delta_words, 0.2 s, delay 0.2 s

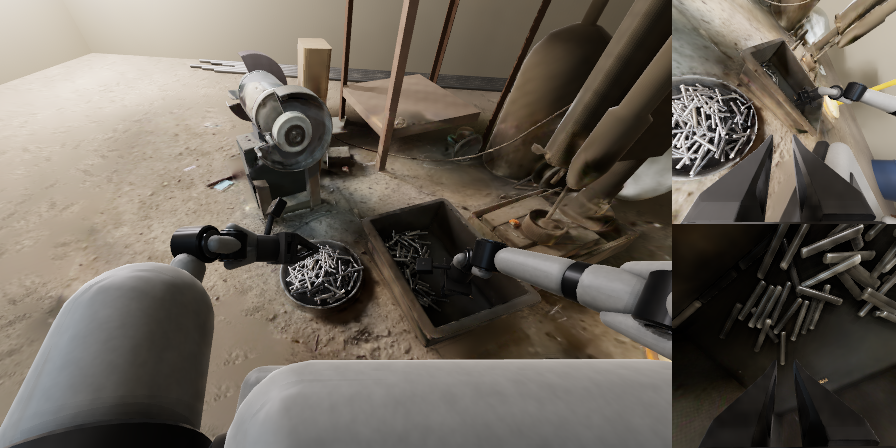R 309 697 405, -9 100 2, 24 0 97, 20. L -58 501 401, 83 45 33, 56 -68 -48, 23. Base. Camera 748, 0 72 69, 100 0 0

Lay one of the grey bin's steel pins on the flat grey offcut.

R right 2 down 9 near 4 tipaway 0 open 1 L right 0 tipaway 0 open 1 B500500500
